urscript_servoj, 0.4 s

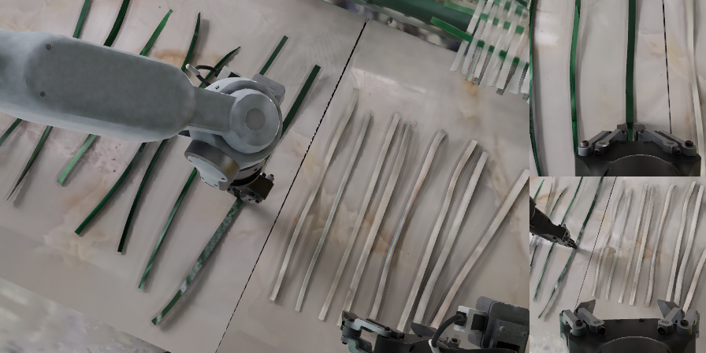R joints -2 13 -63 140 120 -22 43, 282 -128 157, 29 34 -90, 23 -93 -28, 89. L joints -15 -58 84 -94 -150 24 -59, 398 98 11, 0 0 -100, -12 -99 0, 10. Camera 173 -28 956, 27 11 -96, 37 -93 0
servoj([-0.0332, 0.2333, -1.0913, 2.4445, 2.1029, -0.3810, 0.7486]) # right
rq_move(2) # right
servoj([-0.2705, -1.0155, 1.4607, -1.6390, -2.6144, 0.4165, -1.0320]) # left
rq_move(228) # left

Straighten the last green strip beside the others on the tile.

servoj([-0.2730, -1.0224, 1.4552, -1.6166, -2.6337, 0.4123, -1.0349]) # left
rq_move(255) # left
